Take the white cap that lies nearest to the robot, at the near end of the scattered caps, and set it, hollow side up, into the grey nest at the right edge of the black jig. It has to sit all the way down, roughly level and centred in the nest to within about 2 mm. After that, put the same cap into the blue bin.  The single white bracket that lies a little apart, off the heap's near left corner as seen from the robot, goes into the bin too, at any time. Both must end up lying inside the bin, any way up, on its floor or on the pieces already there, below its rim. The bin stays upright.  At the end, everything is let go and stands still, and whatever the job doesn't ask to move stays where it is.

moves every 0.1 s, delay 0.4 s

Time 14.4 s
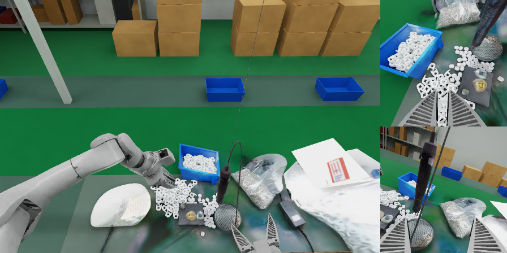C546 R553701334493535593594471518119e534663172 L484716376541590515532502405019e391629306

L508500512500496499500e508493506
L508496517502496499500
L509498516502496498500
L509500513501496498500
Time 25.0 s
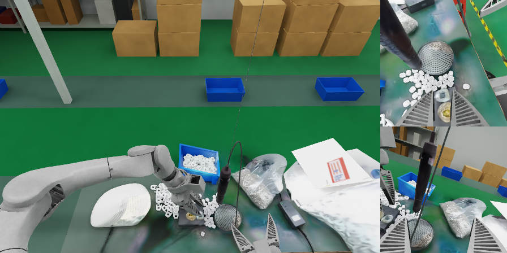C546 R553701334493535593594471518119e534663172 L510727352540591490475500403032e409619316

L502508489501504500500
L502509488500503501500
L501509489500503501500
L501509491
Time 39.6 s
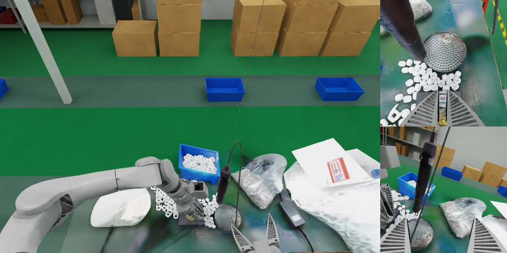C546 R553701334493535593594471518119e534663172 L512737353538592498498499400014e410630316

L501492499
L500487499
L499485500
L499485501
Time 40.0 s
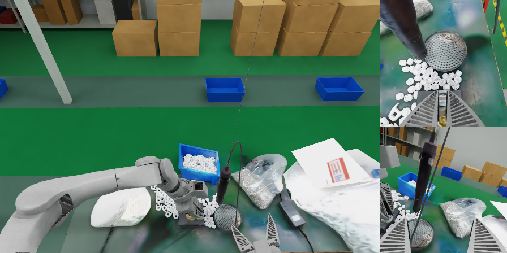C546 R553701334493535593594471518119e534663172 L512737353538592498499499400014e410630316

L499486501
L498492500
L498497500
hold
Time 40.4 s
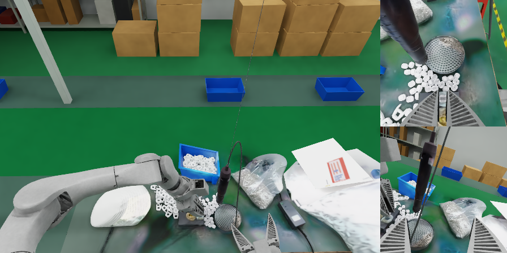C546 R553701334493535593594471518119e534663172 L512733353539592498498499400014e410628316

hold
hold
hold
hold
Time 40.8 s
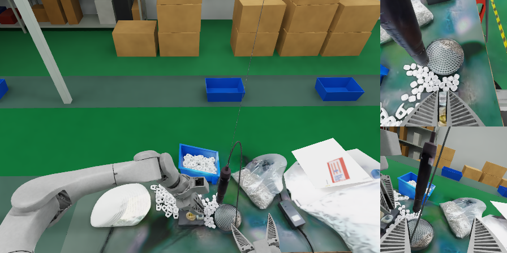C546 R553701334493535593594471518119e534663172 L512730353538592498499499400014e409626316

hold
L499497506500498499500
L498494511501495499500
L498497508501496499500
L498498506500497499500
L498495509500495499500
L497494513500494499500
L497499507500497500500
L498498508500496499500
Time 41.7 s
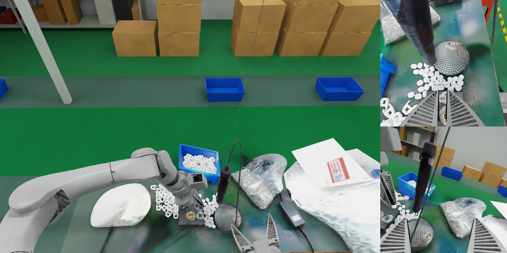C546 R553701334493535593594471518119e534663172 L511728356540592501503499400014e408626315

L498495511501495499500
L496495512501494499500e498493499
L497495512500494499500e498491500
L497491516501495499500
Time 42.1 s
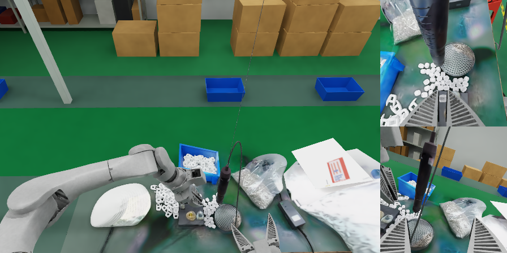C546 R553701334493535593594471518119e534663172 L511725360541591503509499400014e407626315

L499492515501495498500
L498493514501494499500
L497496513501494499500
L498496512500494499500
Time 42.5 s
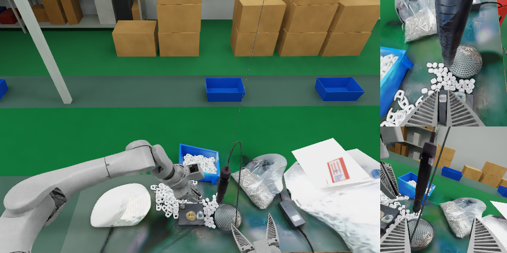C546 R553701334493535593594471518119e534663172 L510723364542591507517499401014e406625315

L498496511500494499500e500493500
L499497512500495499500e502491501
L500493517502495499500
L501494517502494499500
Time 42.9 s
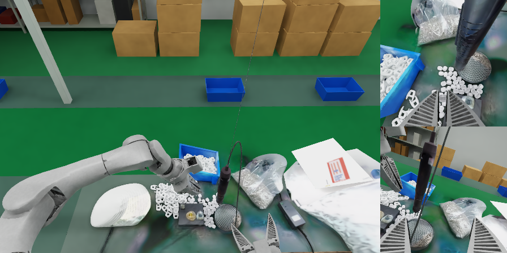C546 R553701334493535593594471518119e534663172 L509719370543589512525501403014e406624314

L502496514501495498500
L501499512500495499500
L502498513500495499500e506493502
L503499512500496499500e507491503
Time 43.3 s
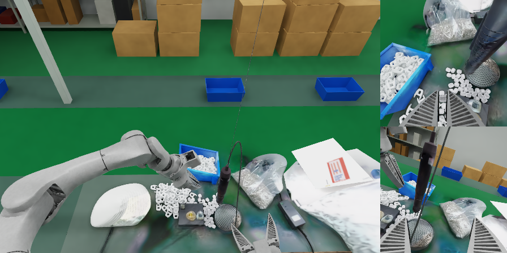C546 R553701334493535593594471518119e534663172 L508717375543589516533501406014e406623315

L504495518502496499500
L505496517501496499500
L505498514500497498500
L505498514501497498500
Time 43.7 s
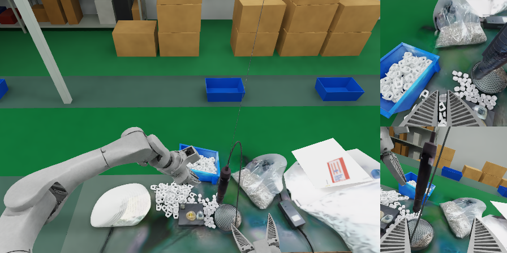C546 R553701334493535593594471518119e534663172 L508716380543588519540500408014e407622315

L506499515501496499500
L507500515501496499500e511496503
L507501513500496499500e511495503
L506498516501496499500
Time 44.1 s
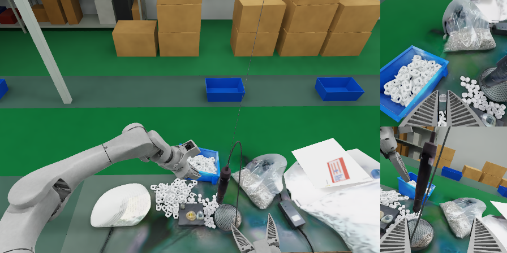C546 R553701334493535593594471518119e534663172 L509715386544587522545500411014e410621316

L506499515501497499500
L507500515501497499500
L507500515501496499500
L506500516501496499500
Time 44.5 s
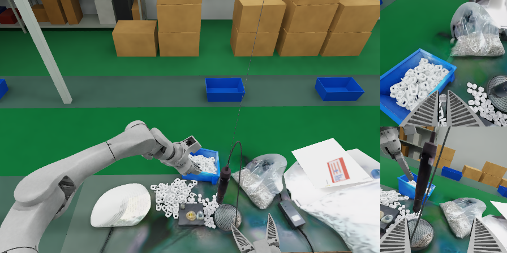C546 R553701334493535593594471518119e534663172 L510715392543587525550500413014e413620317

L507501513501497498500
L507503513501496498500
L506505514501495499500
L507506513500495499500
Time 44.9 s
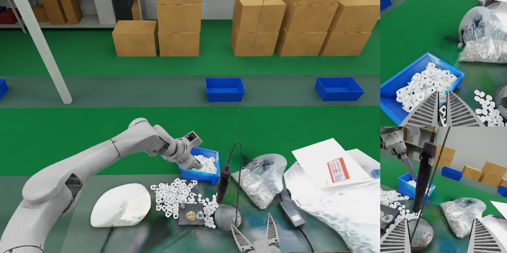C546 R553701334493535593594471518119e534663172 L511715398543586528555500416014e417621318

L507505513501496498500
L507505512501496498500
L505509510
L505511509
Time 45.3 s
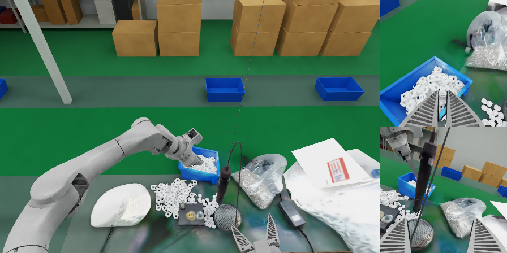C546 R553701334493535593594471518119e534663172 L513716403542585531560500420014e421622319

L503513510
L504513510
L504512509
L503514507
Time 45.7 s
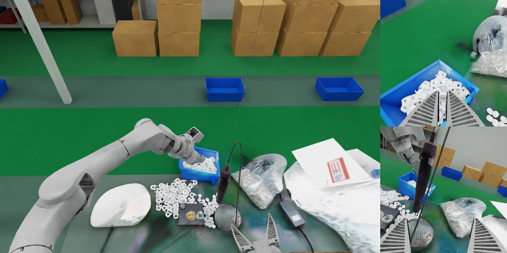C546 R553701334493535593594471518119e534663172 L514718408543584533564498423014e424624320

L502515505
L501517504
L501517505
L502516504
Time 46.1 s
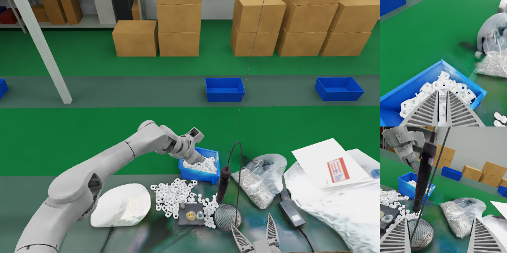C546 R553701334493535593594471518119e534663172 L515722411543584533564498423014e429625320

L502512502
L501510501
L500506501501500501517
L501503500501500501517
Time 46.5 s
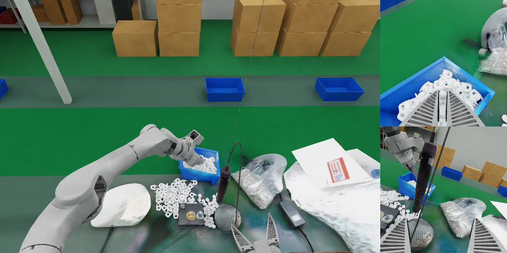C546 R553701334493535593594471518119e534663172 L515728413543584534564498423014e432627320

L501502500500500500511
L501502500
L501502500
L502501499
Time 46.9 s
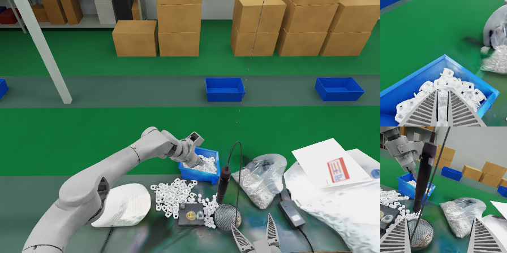C546 R553701334493535593594471518119e534663172 L515731414542584534564499423023e434628320

hold
L500494500501500500524
L499488500501500500524
L497486499500500501513
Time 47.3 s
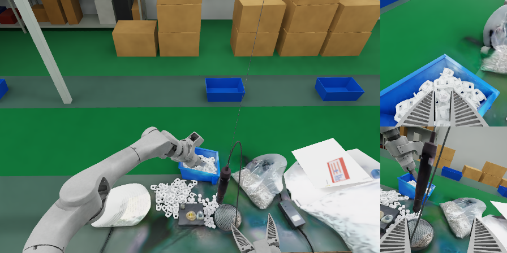C546 R553701334493535593594471518119e534663172 L515731414542584534564498423029e434628320

L496485499
L498488499
L497489500499500500523
L497486499499500499523
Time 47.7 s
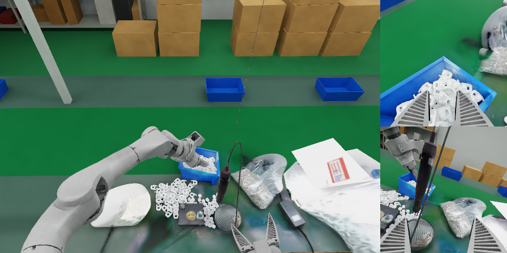C546 R553701334493535593594471518119e534663172 L516729413542584534564500423051e432627320

L498484499500499499513e492496500
L497485499
L497487497
L496485498
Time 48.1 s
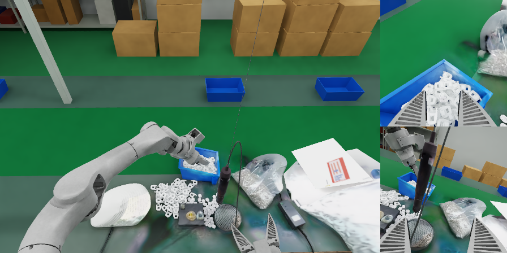C546 R553701334493535593594471518119e534663172 L515724413542584534563500423067e431625320

L497484499
L497485499
L498491499
L498496500
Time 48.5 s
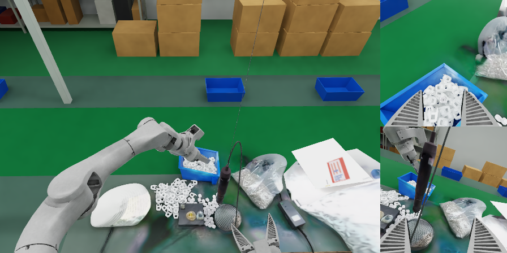C546 R553701334493535593594471518119e534663172 L515718413542584535564500423074e428623320

hold
hold
hold
hold
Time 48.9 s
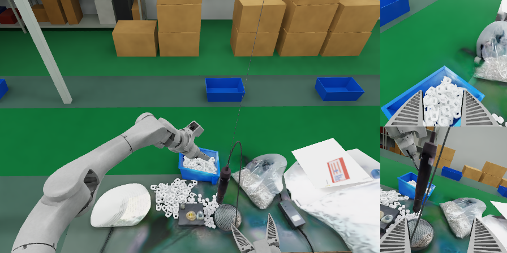C546 R553701334493535593594471518119e534663172 L514713412542584535564500423074e427621320

hold
hold
hold
hold
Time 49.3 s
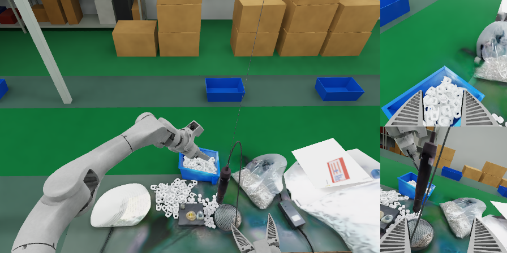C546 R553701334493535593594471518119e534663172 L514713412542584535564500423074e427621320

hold
hold
hold
hold
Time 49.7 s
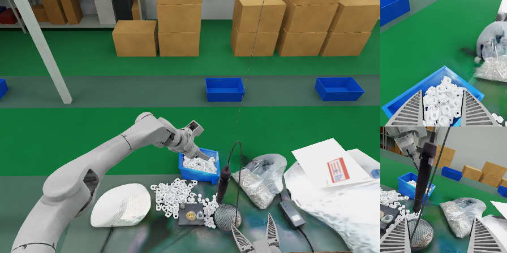C546 R553701334493535593594471518119e534663172 L514713412542584535564499423074e427620320

hold
hold
hold
hold
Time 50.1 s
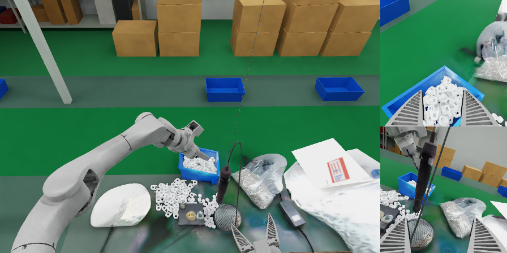C546 R553701334493535593594471518119e534663172 L514713412542584535564499423074e427620320

done
